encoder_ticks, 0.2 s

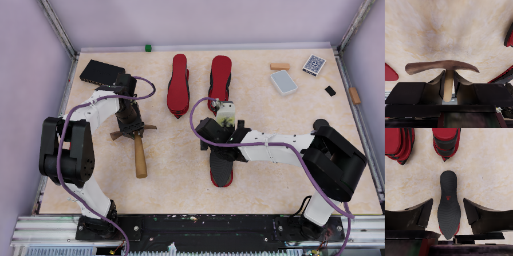R joints 55 97 56 -17 37 45, 284 -47 66, 72 0 -69, -1 -100 -1, 86. L joints -9 99 67 -46 -1 -25, 311 244 58, 18 -2 -98, 27 -96 7, 23. Camera -165 15 956, 49 3 -87, 1 -100 -3
2671,3155,2690,1851,2474,2555,86,1942,3179,2805,1523,2042,1759,23

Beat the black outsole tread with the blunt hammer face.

2670,3157,2689,1850,2472,2554,87,1943,3178,2802,1527,2044,1759,0
